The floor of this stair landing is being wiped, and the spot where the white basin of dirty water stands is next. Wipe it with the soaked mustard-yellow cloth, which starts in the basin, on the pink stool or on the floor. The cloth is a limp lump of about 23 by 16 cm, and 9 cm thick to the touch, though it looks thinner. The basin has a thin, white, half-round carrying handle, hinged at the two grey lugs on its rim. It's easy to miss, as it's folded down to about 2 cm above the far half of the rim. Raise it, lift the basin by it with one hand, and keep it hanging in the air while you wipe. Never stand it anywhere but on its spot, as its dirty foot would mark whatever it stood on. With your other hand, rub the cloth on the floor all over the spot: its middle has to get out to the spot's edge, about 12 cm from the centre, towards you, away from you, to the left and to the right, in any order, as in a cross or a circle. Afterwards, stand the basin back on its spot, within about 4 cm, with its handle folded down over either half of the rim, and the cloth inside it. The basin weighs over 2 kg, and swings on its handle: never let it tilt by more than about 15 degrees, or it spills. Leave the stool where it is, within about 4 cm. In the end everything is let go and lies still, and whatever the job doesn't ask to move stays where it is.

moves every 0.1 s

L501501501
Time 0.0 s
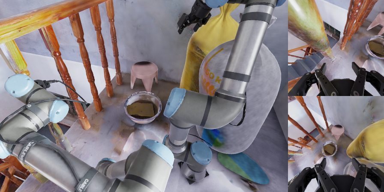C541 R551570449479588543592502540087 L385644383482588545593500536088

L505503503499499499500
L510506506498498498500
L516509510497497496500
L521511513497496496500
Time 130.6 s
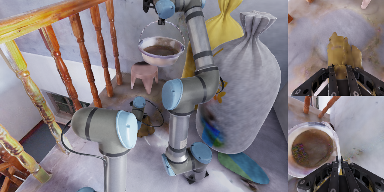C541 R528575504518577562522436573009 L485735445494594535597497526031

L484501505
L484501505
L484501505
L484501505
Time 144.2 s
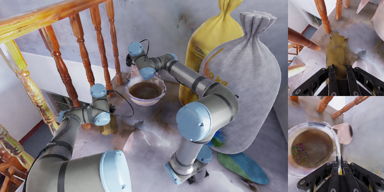C541 R502646484518577562522436573009 L436694422492594534597500523031

R494516496
R494517496
R494516496
R496513497
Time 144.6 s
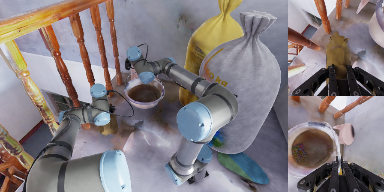C541 R500652482518577562522436573009 L436694422492594534597500523031

R496513498
R496515498
R495518497
R496517497
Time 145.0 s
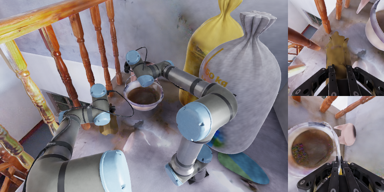C541 R499656481518577562522436573009 L436694422492594534597500523031

R496517497
R495517496
R495517496
R497511498
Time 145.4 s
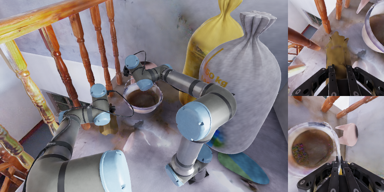C541 R497662480518577562522436573009 L436694422492594534597500523031

R498512499
R498513499
R498518498
R498517498
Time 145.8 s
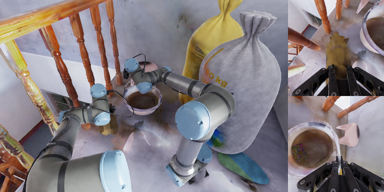C541 R497667480518577562522436573009 L436694422492594534597500523031

R497518498
R497518498
R497516499
R499515499
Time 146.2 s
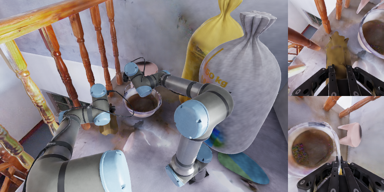C541 R496672479518577562522436573009 L436694422492594534597500523031

R499516500
R500518499
R499518500
R500518499
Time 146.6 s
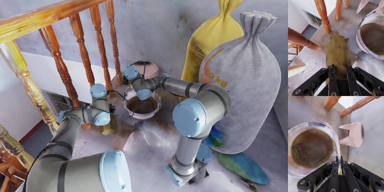C541 R496678479518577562522436573009 L436694422492594534597500523031

R500516500
R500516499
R499516500
R500519500
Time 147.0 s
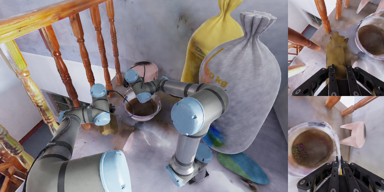C541 R496683479518577562522436573009 L436694422492594534597500523031

R500515500
R500514500
R500513500
R500514500
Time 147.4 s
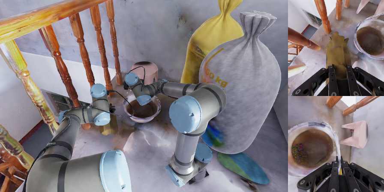C541 R496688479518576562522436573009 L436694422492594534597500523031

R500511499
R500508500
R500507500
R502505506498500500491
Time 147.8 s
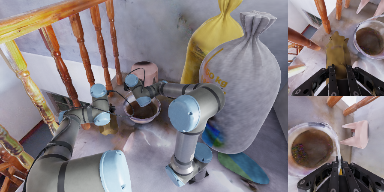C541 R496690479518576562523435573009 L436694422492594534597500523031

R504504510496500500491
R506504514495500500491
R505505514496500500491
R505506515496500501491
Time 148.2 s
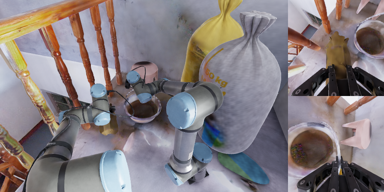C541 R497691484518579558523439576009 L436694422492594534597500523031

R504507515496500501491
R505507515495500501491
R505508514495500500491
R506508514495500501491
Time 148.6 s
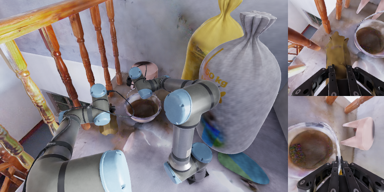C541 R499692490516582554524443579009 L436694422492594534597500523031

R504507511496500500491
R504509511496500501491
R503511511496500500491
R504513512496500501491
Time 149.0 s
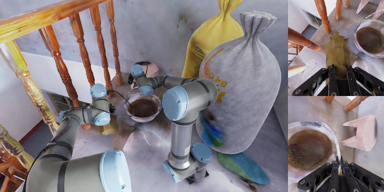C541 R501694494515584552525446580009 L436694422492594534597500523031

R503514511495499501491
R503515511495499501491
R503515511494499501491
R502514508495500500491
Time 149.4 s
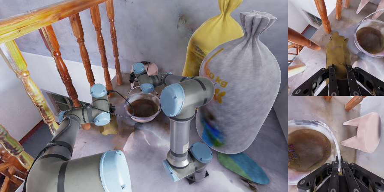C541 R502697499514587548525450583009 L436694422492594534597500523031

R501515506495500501491
R501517506495500501491
R502519507494499501491
R502521507494499501491
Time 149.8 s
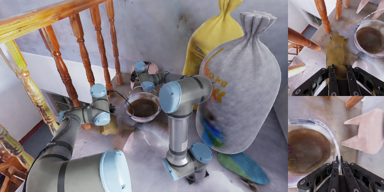C541 R503700503513588545526453585009 L436694422492594534597500523031

R501521507494499501492
R501522506494500501492
R500519503494499501492
R500520502494499501492
